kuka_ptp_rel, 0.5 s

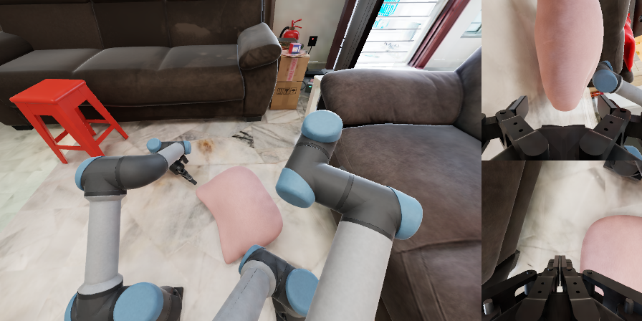R joints -215 -132 114 -86 -93 121, 268 -294 413, 17 -20 -96, -37 89 -25, 1. L joints -182 -35 67 -48 -140 92, 555 177 88, -64 -74 -18, -31 4 95, 85. Camera -70 -55 914, 68 -4 -74, -7 -100 -1

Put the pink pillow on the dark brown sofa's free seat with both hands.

R: GRIP(0.4)
L: PTP_REL {A1 -0.27, A2 0.10, A3 0.48, A4 0.10, A5 -0.33, A6 0.48}
L: GRIP(84.8)
